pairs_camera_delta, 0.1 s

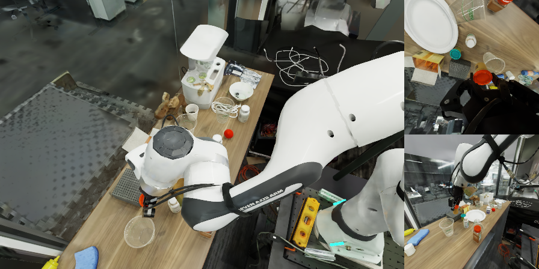R -161 196 643, -32 54 78, 1 83 -57, 51. Camera 835, 0 -57 -82

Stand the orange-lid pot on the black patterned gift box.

position x=-34 y=-29 z=+19 rotation rx=-0.6 ry=+3.6 rz=+2.4 grip=-40
